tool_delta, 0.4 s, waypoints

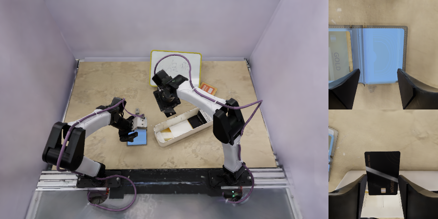R 24 844 490, -14 94 31, 91 -1 42, 53. L -157 924 375, 56 83 -2, 5 -6 -100, 63. Camera 957, 1 87 49, 100 -1 0

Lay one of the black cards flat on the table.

R501489549500502501495 L500500500500500500501
